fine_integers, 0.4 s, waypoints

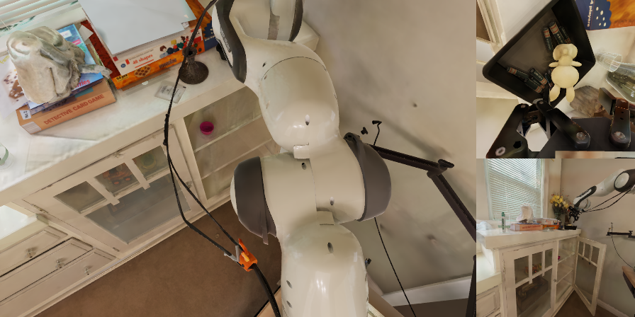R 664 -586 503, 43 -36 -83, 83 -20 52, 77. Camera 176 13 1138, 31 -32 -90, -72 -69 0
66377,-58574,50336,20685,15088,1885,7682

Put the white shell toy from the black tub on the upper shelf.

69435,-60925,43014,20790,15154,1411,7692
